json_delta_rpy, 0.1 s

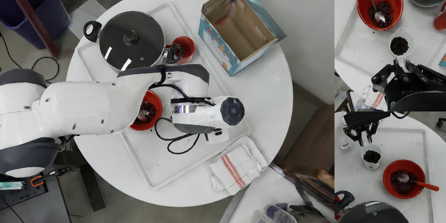R 718 -109 90, -10 18 -98, 79 61 3, 26. Camera 553 -243 1102, 7 19 -98, 93 -37 0

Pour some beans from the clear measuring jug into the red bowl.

{"arm": {"position": {"x": -0.3, "y": 0.4, "z": 0.2}, "rotation": {"roll": 0.3, "pitch": 0.1, "yaw": -0.1}, "grip": 0.00}}
